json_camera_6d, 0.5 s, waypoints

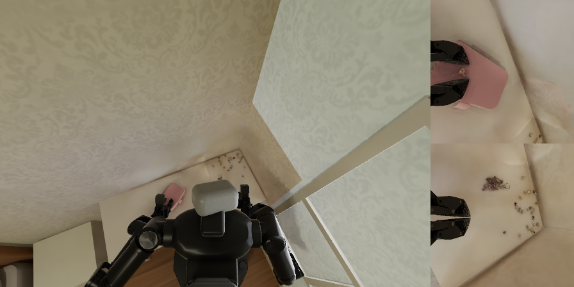R 156 326 1366, -5 -15 99, 100 -4 5, 0. L -306 365 1357, 4 -23 97, 100 9 -2, 25. Camera 1430, 2 -48 -88
{"right": {"position": [0.156, 0.326, 1.366], "rotation": [-0.033, -0.987, -0.156, 0.998, -0.041, 0.047], "gripper": 0.000}, "left": {"position": [-0.306, 0.365, 1.357], "rotation": [0.087, -0.969, -0.230, 0.995, 0.094, -0.020], "gripper": 0.025}}

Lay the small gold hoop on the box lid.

{"right": {"position": [0.156, 0.326, 1.366], "rotation": [-0.033, -0.987, -0.157, 0.998, -0.041, 0.047], "gripper": 0.000}, "left": {"position": [-0.284, 0.339, 1.342], "rotation": [0.085, -0.970, -0.228, 0.996, 0.092, -0.019], "gripper": 0.027}}
